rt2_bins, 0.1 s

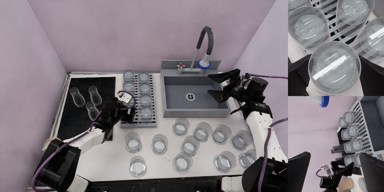R 423 -279 306, 84 45 -30, -20 -25 -95, 85. L 393 118 119, 79 -48 -39, -52 -86 0, 71. Camera -85 46 934, 57 -1 -82, 0 -100 1

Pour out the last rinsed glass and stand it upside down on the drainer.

0 128 128 128 128 128 128 0 128 128 126 128 128 128 165
